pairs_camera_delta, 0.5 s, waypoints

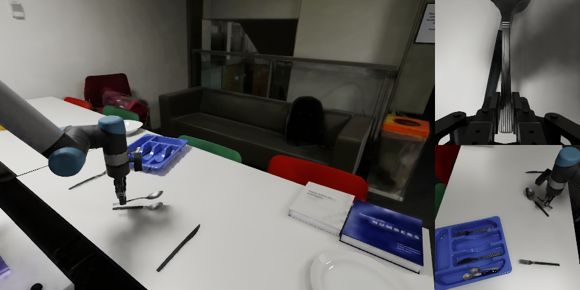R -342 193 890, -4 91 42, 30 41 -86, 11. Camera 616, 3 -91 -41

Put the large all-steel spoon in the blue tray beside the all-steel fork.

position x=+48 y=-102 z=+158 rotation rx=-0.9 ry=-27.0 rz=-10.7 grip=-11
